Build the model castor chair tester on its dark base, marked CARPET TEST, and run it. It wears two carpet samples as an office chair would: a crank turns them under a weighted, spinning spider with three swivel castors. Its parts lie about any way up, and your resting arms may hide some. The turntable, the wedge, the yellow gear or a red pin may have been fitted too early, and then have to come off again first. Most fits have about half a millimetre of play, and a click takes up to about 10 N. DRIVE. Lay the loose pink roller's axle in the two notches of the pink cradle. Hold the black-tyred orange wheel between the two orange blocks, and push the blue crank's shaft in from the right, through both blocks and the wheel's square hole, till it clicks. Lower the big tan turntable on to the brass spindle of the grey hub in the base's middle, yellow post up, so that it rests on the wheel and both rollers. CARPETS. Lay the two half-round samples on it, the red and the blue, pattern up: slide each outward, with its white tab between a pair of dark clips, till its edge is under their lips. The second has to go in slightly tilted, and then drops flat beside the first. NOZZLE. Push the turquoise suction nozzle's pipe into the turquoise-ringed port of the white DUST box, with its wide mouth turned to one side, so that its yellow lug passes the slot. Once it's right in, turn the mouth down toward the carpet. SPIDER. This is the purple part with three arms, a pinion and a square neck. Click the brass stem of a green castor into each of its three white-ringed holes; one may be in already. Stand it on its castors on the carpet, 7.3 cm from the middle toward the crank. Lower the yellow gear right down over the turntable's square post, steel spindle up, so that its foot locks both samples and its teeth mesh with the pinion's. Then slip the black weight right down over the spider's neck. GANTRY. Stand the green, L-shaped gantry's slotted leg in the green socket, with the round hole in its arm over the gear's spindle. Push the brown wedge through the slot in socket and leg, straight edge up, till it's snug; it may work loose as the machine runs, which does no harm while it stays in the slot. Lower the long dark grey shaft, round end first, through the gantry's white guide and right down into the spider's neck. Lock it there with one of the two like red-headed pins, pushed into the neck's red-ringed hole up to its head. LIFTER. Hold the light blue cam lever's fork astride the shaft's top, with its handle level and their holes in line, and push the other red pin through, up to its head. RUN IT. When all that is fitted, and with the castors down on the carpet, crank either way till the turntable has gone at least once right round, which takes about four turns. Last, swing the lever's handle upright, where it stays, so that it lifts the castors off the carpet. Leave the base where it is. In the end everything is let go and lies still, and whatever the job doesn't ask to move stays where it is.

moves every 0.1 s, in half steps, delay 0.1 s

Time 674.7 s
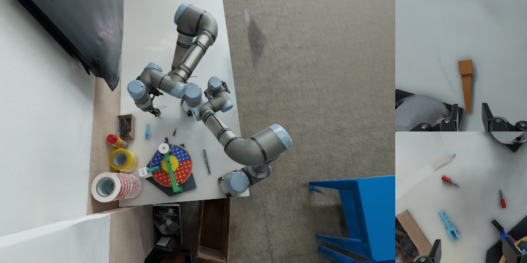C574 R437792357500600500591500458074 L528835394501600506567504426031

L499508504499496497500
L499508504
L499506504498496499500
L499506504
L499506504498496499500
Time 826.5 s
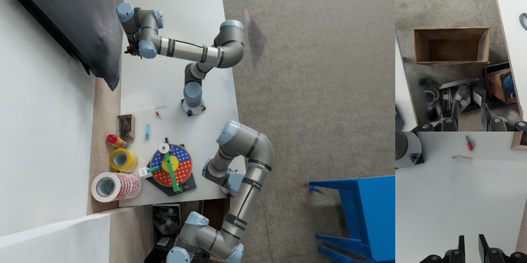C574 R427762431500600500403500474020 L498774186510599489490490401029

L466508533500510500500
L466508533498510499500
L466510533498510499500
L466510535498510499500
L468510536498510499500
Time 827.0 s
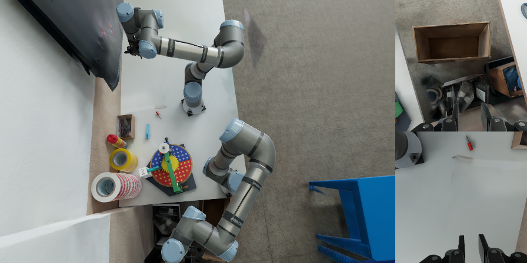C574 R427762431500600500403500474020 L493775191509599489485490402029

L468510536498510499500
L468510536498510499500
L468510536500510500500
L468510534500510500500
L468510536500510500500
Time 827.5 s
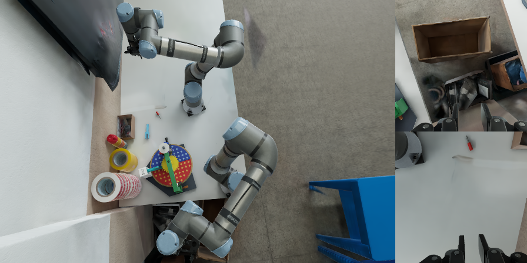C574 R427762431500600500403500474020 L488776197509599487479489403029

L470510537501510498500
L470510537499510497500
L470510537499510497500
L470512537498510499500
L469512538498510499500
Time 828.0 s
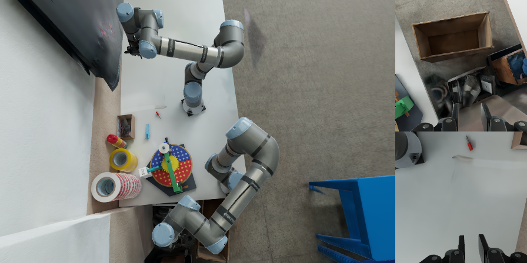C574 R427762431500600500403500474020 L484778202509599487474489404029

L469512538498510499500
L470512537498510499500
L470512537500510500500
L470512537500510500500
L472512537501510498500
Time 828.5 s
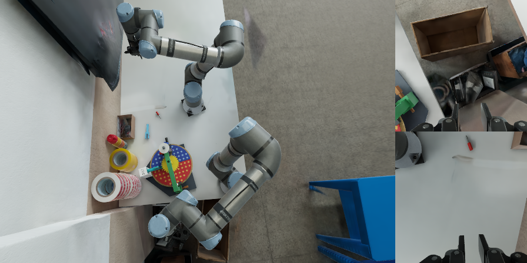C574 R427762431500600500403500474020 L479779208508599485469489406029

L471512539499508497500
L471512539499508497500
L471512539498508499500
L471512539498510499500
L472510537498510499500
